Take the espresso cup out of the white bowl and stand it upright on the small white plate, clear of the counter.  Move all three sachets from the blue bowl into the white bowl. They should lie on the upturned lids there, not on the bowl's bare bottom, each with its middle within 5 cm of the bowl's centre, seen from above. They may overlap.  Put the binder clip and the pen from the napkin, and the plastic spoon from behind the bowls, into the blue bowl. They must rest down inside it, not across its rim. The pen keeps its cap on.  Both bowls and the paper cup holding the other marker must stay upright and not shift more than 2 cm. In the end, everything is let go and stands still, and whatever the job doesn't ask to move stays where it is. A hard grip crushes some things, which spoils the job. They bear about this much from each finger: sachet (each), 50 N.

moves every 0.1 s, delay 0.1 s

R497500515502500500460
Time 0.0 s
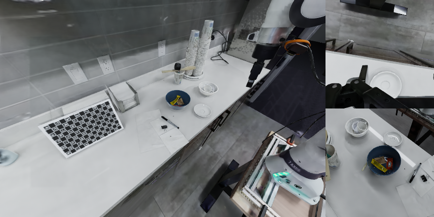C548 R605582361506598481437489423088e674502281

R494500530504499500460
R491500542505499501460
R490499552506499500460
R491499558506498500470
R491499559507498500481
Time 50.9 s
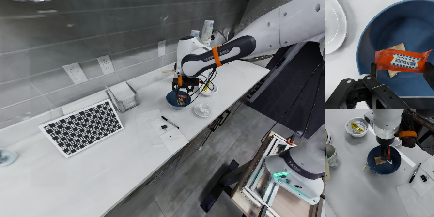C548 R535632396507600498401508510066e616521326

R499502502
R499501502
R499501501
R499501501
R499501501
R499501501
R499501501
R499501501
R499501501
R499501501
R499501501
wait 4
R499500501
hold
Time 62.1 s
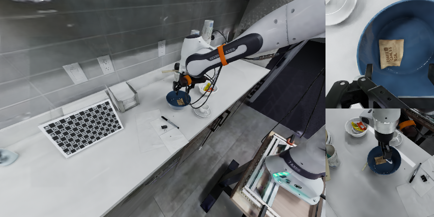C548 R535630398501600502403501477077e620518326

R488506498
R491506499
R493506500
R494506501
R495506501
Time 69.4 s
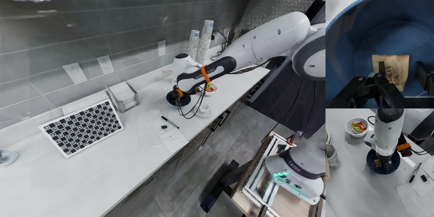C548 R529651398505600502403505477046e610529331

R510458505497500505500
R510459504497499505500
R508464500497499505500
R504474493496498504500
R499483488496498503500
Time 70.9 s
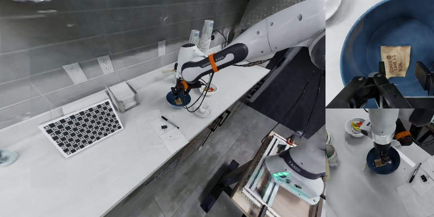C548 R532640399500600499403500476046e615524330

R497502502
R497502502
R497502502
R497502502
R498502502
R498501503
R497501503
R497500503
R497500503
R498500502
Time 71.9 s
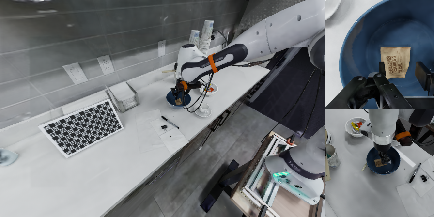C548 R531641399500600499403500476046e615524330

hold
hold
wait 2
R501509504501501501509
R501516507501501501509
R502520508500501502507
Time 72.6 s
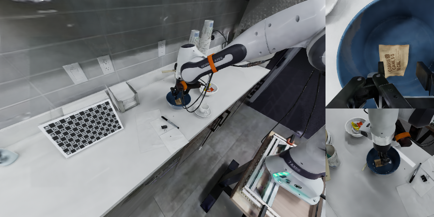C548 R530642400499600500403499476056e614525331

R503521507
R502519505
R501514503
R500511501
R500509501
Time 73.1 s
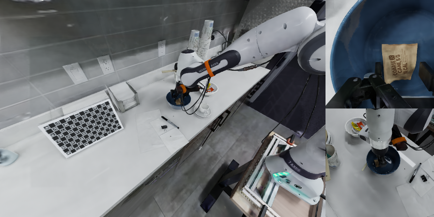C548 R531649402499600500402499478056e613528333

R500506501
R500505501
R500504501
R500505500
R500505500
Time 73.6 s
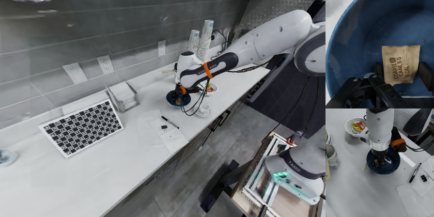C548 R531651402499600500402499478056e612529333

R500504500
R500502500
hold
hold
R501501500500499500478
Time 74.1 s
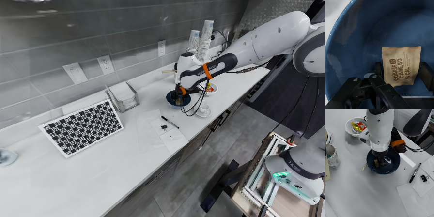C548 R531652402498600499403498477056e612529333

R501501501500500500478
R501501500500500500481
R503503499500500499490
R503503499500500499491
R503503499500500499491
R503503499
R503503499
R503503499
R503503499
R503492499
R503480499
R505465499
R506451499
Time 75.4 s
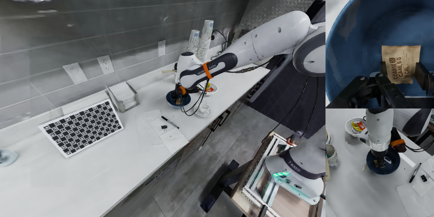C548 R531651403498600500403498477043e612529333

R513439499
R520433500
R519447499
R516463497
R512479494
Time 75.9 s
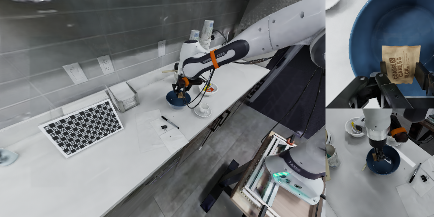C548 R533636404498600500403498477043e617523330

R509489493
R507491493
R505490494
R504488496
R503489496
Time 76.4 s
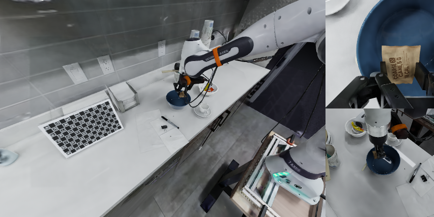C548 R535634403498600500403498477043e618521329

R502492497
R501497498
hold
R499503500
R499504501
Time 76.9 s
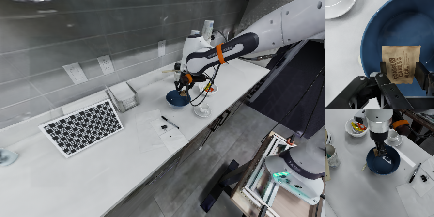C548 R536631402498600499403498477043e620520328

R499503502
R498502503
R498501503
R498501503
R498501503
R498501503
R498501503
R498501503
R498501503
R498501503
R498501503
R498500503
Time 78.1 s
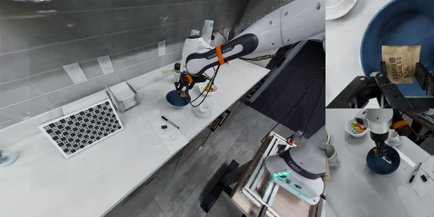C548 R536632402499600499403499477043e620520328

R499500502
hold
hold
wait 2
R514500506502500500490
R527500513503500500490
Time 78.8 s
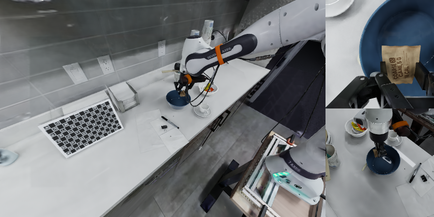C548 R536632403499600500403499477043e620520328

R539500518505500499490
R548499518505500499490
R552497515505499499490
R554495513505499500490
R554494511505499500490
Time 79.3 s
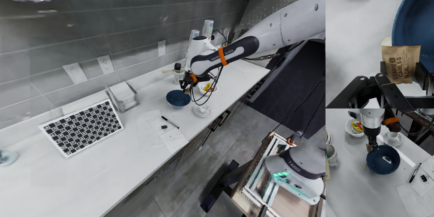C548 R547634413501600507402502479043e622519329

R554494510505499500490
R553494510505498500490
R553495510505498500490
R552496510505498500490
R552496510505498500490
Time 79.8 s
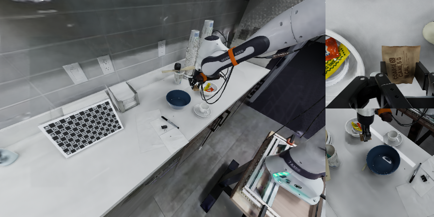C548 R564633422502599515402505479043e628515328

R551498510506498500490
R551499510506499500490
R549500509505499500490
R537499502503499500490
R532501501502498501490
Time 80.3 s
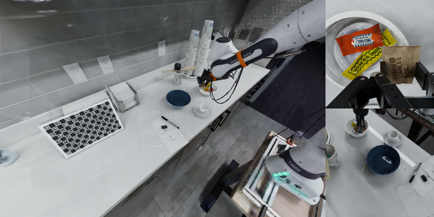C548 R582634431503597524402508480043e633513328

R527502500502498501490
R526503500
R525504499
R522503499501498500490
R518502498
